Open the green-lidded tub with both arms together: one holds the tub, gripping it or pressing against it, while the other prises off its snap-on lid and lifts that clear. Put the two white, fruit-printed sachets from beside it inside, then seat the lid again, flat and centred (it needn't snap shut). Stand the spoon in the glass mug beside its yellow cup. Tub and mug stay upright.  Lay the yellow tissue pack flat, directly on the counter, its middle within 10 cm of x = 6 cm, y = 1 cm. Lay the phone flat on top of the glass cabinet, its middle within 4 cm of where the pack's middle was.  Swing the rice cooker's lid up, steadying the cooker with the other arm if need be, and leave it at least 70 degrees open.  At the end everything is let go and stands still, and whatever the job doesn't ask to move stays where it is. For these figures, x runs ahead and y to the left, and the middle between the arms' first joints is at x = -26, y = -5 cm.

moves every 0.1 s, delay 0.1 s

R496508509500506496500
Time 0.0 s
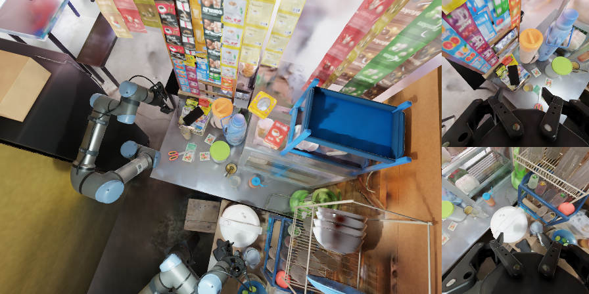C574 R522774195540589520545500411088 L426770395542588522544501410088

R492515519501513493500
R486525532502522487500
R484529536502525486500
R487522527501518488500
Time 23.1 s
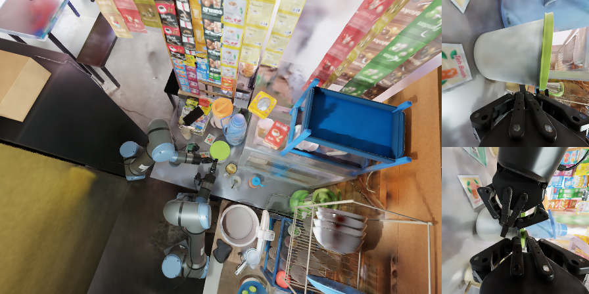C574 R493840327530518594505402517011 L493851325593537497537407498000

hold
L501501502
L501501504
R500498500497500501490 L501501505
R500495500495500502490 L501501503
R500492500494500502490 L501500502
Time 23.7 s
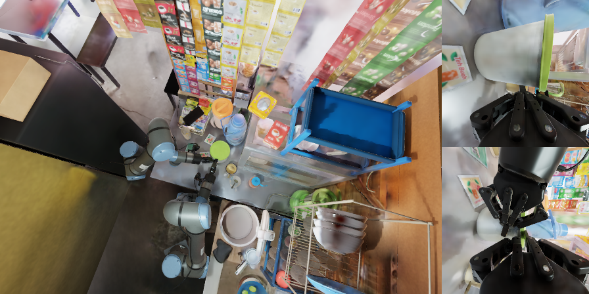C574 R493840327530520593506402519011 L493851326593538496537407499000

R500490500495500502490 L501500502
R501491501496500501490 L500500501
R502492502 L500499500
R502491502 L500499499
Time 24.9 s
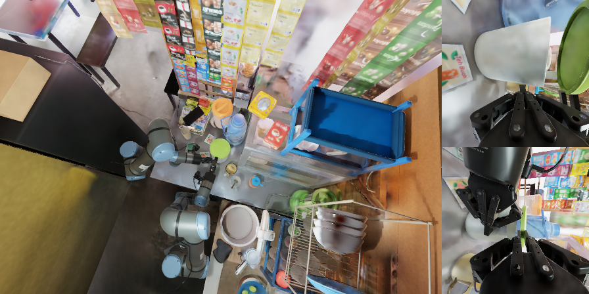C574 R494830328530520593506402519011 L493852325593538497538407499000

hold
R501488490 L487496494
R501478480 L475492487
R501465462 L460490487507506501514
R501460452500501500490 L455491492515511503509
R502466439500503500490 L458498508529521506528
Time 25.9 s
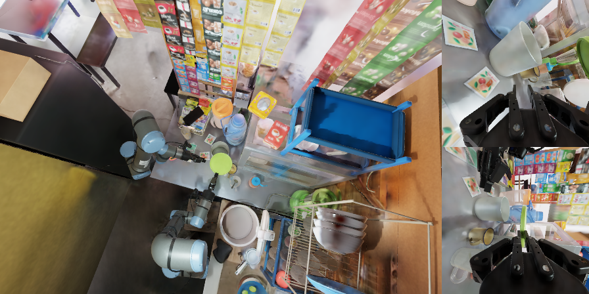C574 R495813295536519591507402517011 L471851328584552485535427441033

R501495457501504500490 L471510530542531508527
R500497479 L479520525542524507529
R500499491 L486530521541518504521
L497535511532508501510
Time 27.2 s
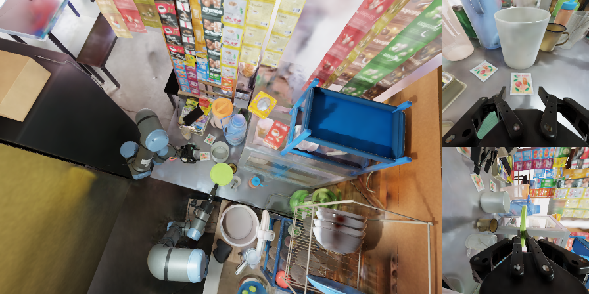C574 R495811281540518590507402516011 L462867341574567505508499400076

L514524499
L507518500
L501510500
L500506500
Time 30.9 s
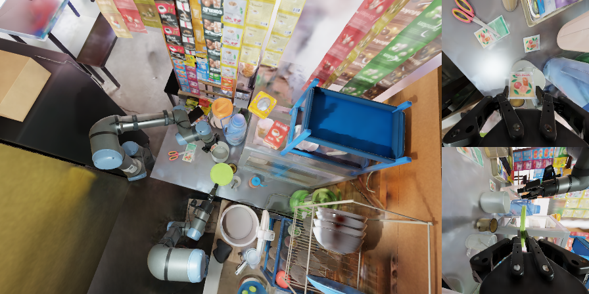C574 R495811281540518590507402516011 L489823344516599493562496579064

L516503505494480496490
L507504503498492498490
L503503501499497499490
hold
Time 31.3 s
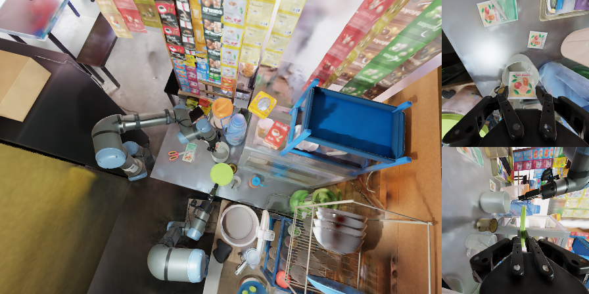C574 R495811281540518590507402516011 L495823345522597491541499591065

hold
hold
hold
L503513500
L506525498
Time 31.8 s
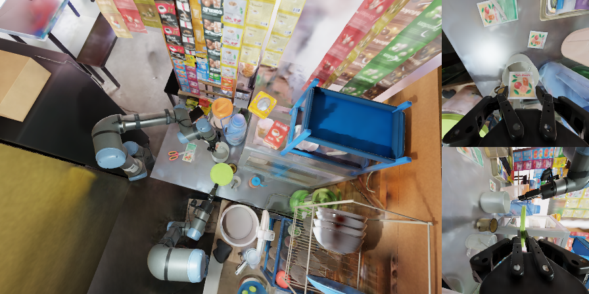C574 R495811281540518590507402516011 L495823345522597490542499591065

L509543496
L511550494500499501490
L511551495
L510544495
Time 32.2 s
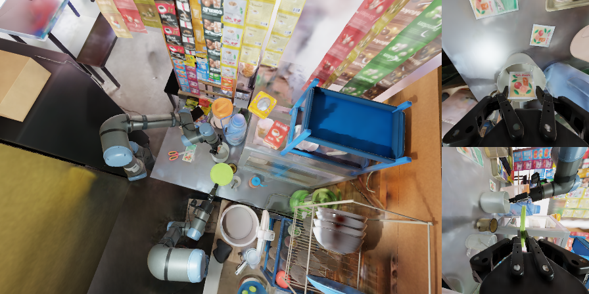C574 R495811281540518590507402516011 L498838344522597490541500591065

L507534496
L506527497
L503514498500500500514
L501507499500500500505
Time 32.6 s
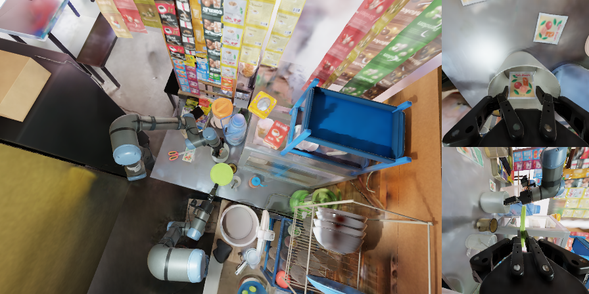C574 R495811281540518590507402516011 L501850343522597491541500591065

L500501499500500500505
hold
hold
hold
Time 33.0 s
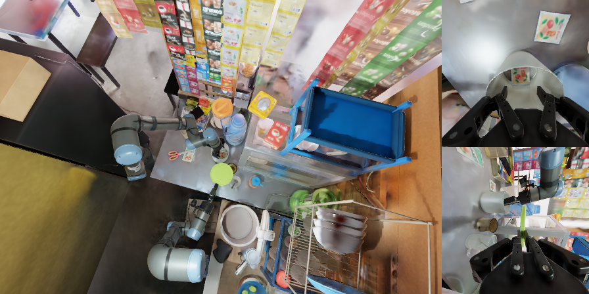C574 R495811281540518590507402516011 L501851343522597491541500591070

hold
hold
L497486502
L494472503
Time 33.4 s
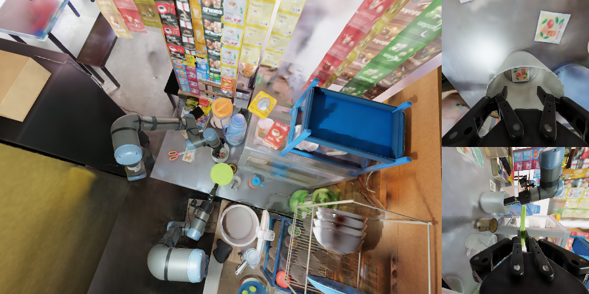C574 R495811281540518590507402516011 L501851343522597490541500591070

L486456508502505502500
L481451511504511504500
L472464517511526510500
L467481520516537514500
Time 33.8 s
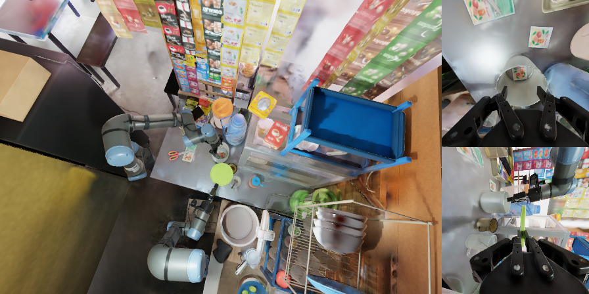C574 R495811281540518590507402516011 L496837346517598492550498587070

L465496523520545516500
L467497523520545516500
L472506524524543513500
L475514525528542510500
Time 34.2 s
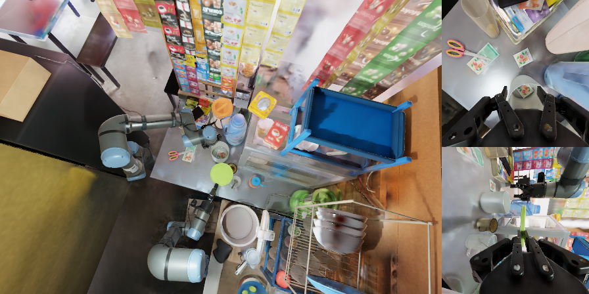C574 R495811281540518590507402516011 L484835354498599513588495547070

L482526526532540504500
L486532526533539502500
L490538525534538499507
L493537522531535499507
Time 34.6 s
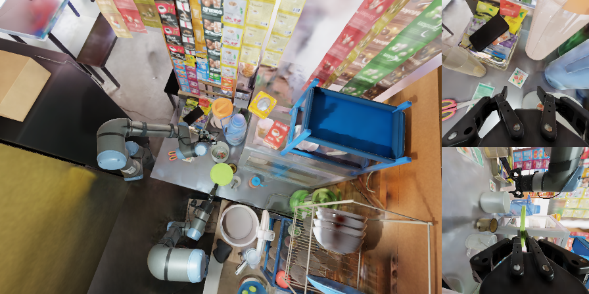C574 R495811281540518590507402516011 L478844364509586551600492495070

L494526515522525499507
L495530510517522499500
L500500500500500500500
L500500500500500500500
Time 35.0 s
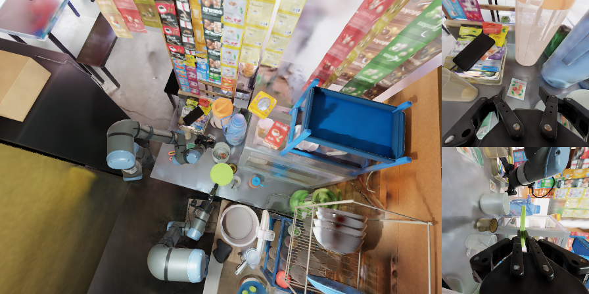C574 R495811281540518590507402516011 L479849369527572564595491470077

L495500495495495503500
L496495495496496503500
L500494498
L500495499
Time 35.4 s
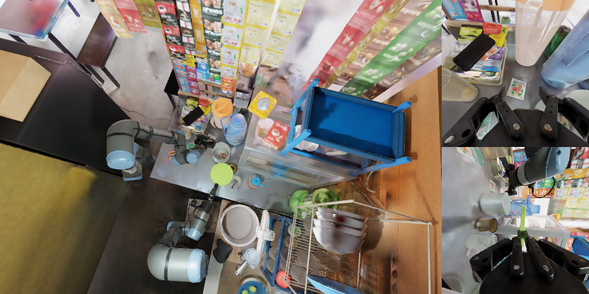C574 R495811281540518590507402516011 L478848368524574563596492472077

hold
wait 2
L487502502501506501500
L474505504502511502500
L473516506506517501500
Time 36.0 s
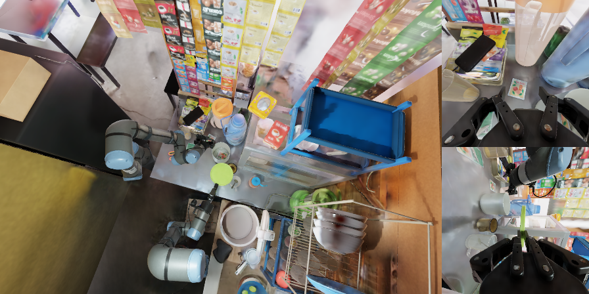C574 R495811281540518590507402516011 L476848368526573563595493469077

L480526505510519499500
L498535503513516498500
L509536501513512497500
L517533499511508496500
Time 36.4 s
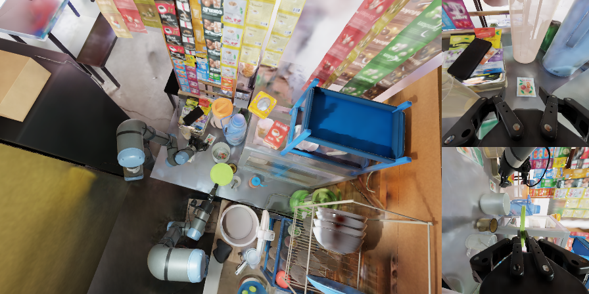C574 R495811281540518590507402516011 L470857370540565565586497449077

L515529499510508496500
L509516499506504498500
L503507500502502500500
hold
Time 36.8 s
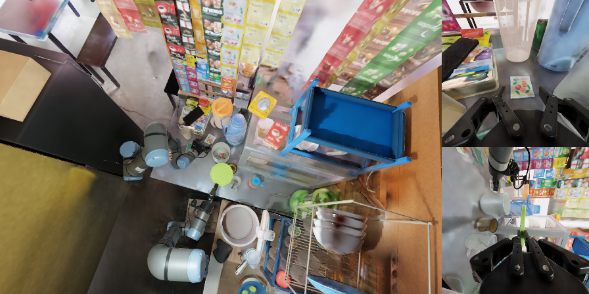C574 R495811281540518590507402516011 L475866369548556568582500442077

hold
hold
hold
L505511506501499500500
L510521512
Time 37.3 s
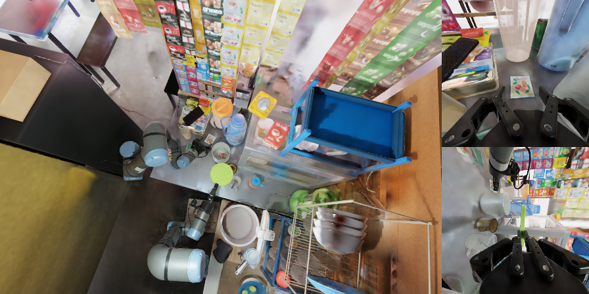C574 R495811281540518590507402516011 L475866369548556567581500442077

L509524511
L504519506
L501510501
L501506501
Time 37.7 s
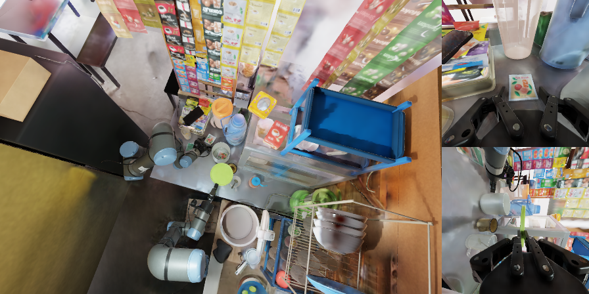C574 R495811281540518590507402516011 L478873373547556568582500443077

L501501500500500500479
L500500500500500500479
L500500500500500500479
L500501499500500500490
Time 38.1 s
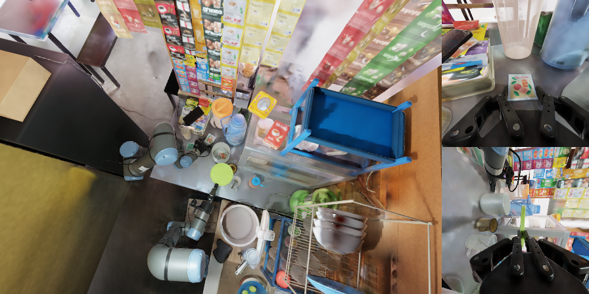C574 R495811281540518590507402516010 L478873373547555568582500443066

L500501499500500500491
L500502499500500500491
L500502500
hold
hold
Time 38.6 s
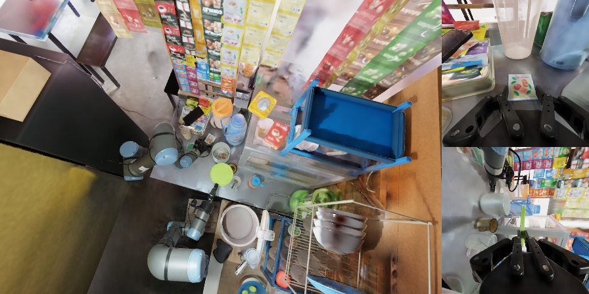C574 R495811281540518590507402516010 L478873373548555569582500443065

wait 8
L494489495497499502490
L489476490494498504490
L484457483489493505490
L483449480485488505490
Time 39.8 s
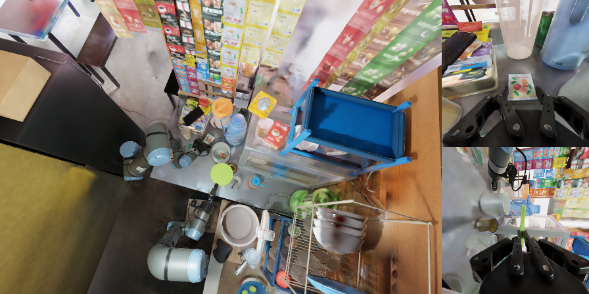C574 R495811281540518590507402516010 L475868371544560567583500445064

L490450481480480503490
L496465487484481502490
L503469489481476501490
L500478492487483501490
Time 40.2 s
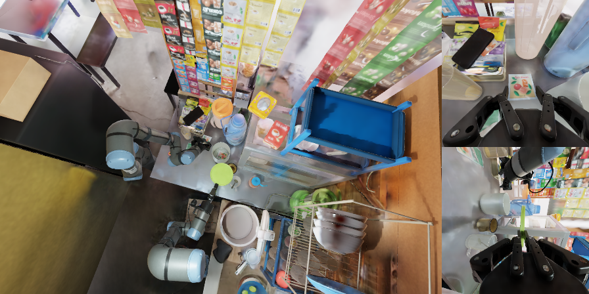C574 R495811281540518590507402516010 L472853365526576559594495465064

L503467490480473500490
L503465487476467501490
L508452483469457500490
L508456482469457499490
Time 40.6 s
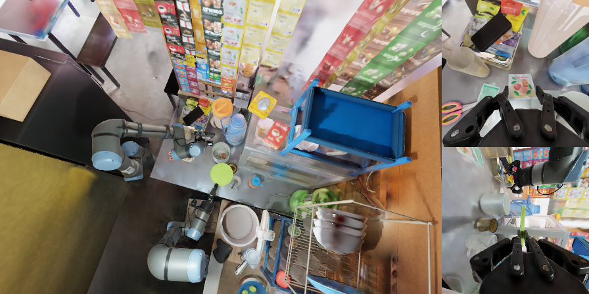C574 R495811281540518590507402516010 L473841360506590542600492503064

L516463481472456495490
L524468480475455491490
L535477477480454487490
L540483477483453485490
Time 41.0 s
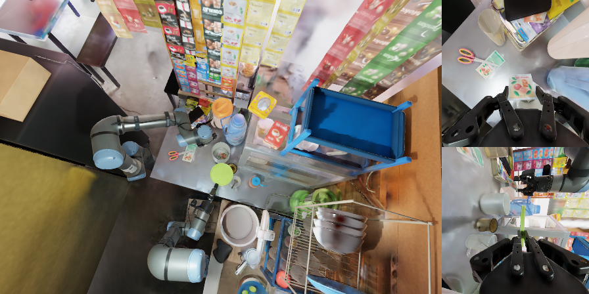C574 R495811281540518590507402516010 L479828353499600508581496559064

L542488478486455484490
L541488480488457485490
L530495485491470489490
L520501489494480493490
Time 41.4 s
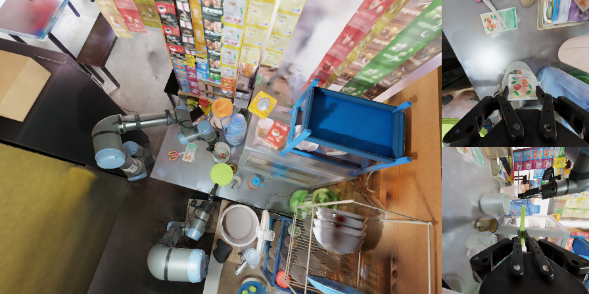C574 R495811281540518590507402516010 L493823345518598495536498593064

L508504495498492497490
L503502498499496499490
hold
hold
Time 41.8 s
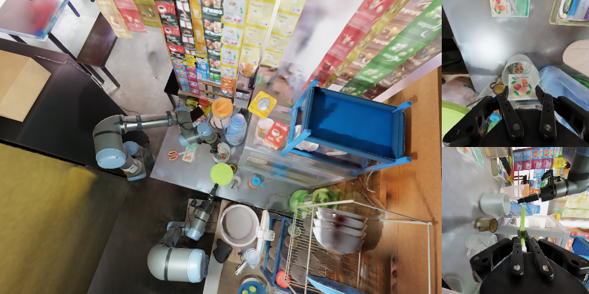C574 R495811281540518590507402516010 L497824343523597494524500597064

hold
hold
L503513499
L506525498
L510542497
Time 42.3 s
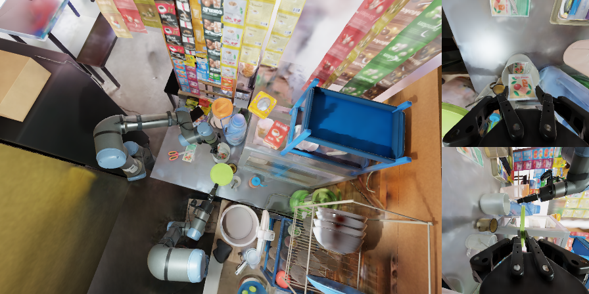C574 R495811281540518590507402516010 L497826343523597494524500597064

L512549497
L512549497
L510543497
L508533497
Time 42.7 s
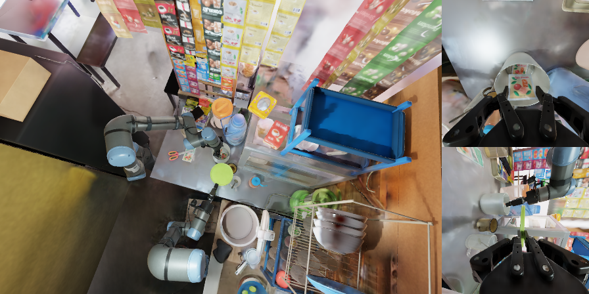C574 R495811281540518590507402516010 L501843342523597494524500597064

L506527498
L504514499500500500514
L501507499500500500506
L500501499500500500506
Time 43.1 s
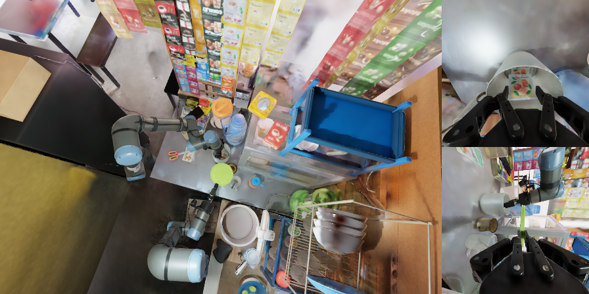C574 R495811281540518590507402516010 L503851342523597494524500597068

hold
hold
hold
hold
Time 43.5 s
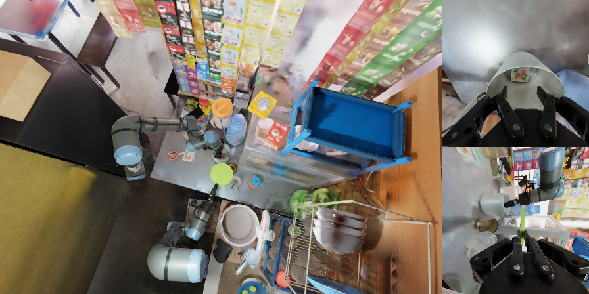C574 R495811281540518590507402516010 L503851341523597494524500597070

hold
hold
L497486501
L494471502
L487449503502502498500
